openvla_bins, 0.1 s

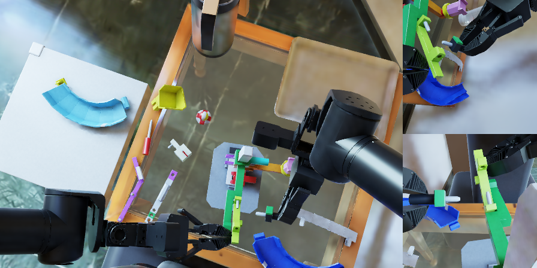R 174 168 913, -25 80 54, 23 -50 84, 15. L 50 213 905, 90 13 41, -6 98 -19, 0. Camera 1086, 0 -19 -98

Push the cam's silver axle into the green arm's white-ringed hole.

128 128 129 128 128 128 0 128 128 128 128 128 128 1
